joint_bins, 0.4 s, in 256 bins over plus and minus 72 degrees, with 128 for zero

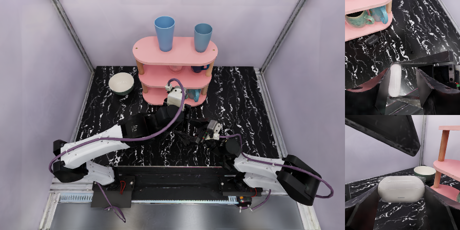R joints 54 62 13 72 -5 2, 185 -20 277, 46 80 39, 86 -51 1, 68. L joints -73 79 90 -44 -35 -32, 193 -21 348, 76 -48 -44, -45 -88 18, 43. Camera -167 14 973, 50 1 -87, 1 -100 -1

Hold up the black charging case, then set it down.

113 101 137 56 143 134 82 129 134 128 130 123 124 130
